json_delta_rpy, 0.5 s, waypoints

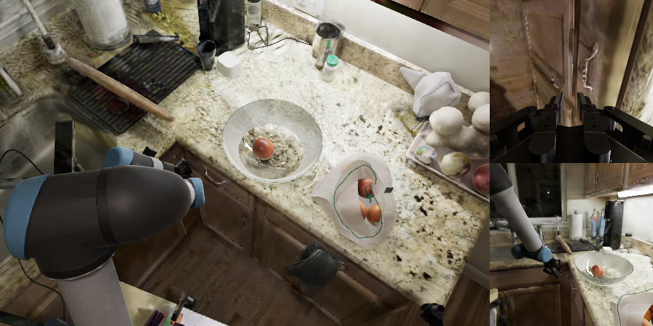R 472 269 -36, 39 -39 -83, 84 -23 50, 19. Camera 20 -93 1010, 48 18 -86, 36 -93 0

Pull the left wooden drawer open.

{"arm": {"position": {"x": 75.6, "y": -38.5, "z": -87.8}, "rotation": {"roll": 1.5, "pitch": -14.0, "yaw": 2.9}}}
